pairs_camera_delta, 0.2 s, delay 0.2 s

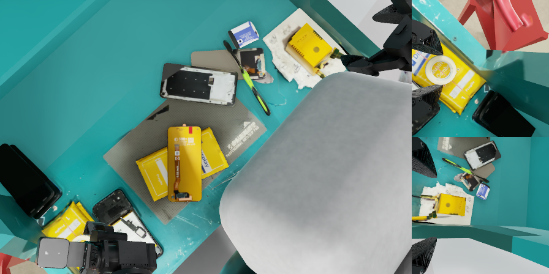R 272 -181 1002, -44 -20 88, 63 -76 14, 92. L -237 219 1085, -46 10 88, 10 -98 16, 48. Camera 1154, 0 -16 -99

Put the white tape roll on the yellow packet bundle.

L: position x=-1 y=+0 z=+0 rotation rx=-0.2 ry=-0.2 rz=+0.5 grip=-13
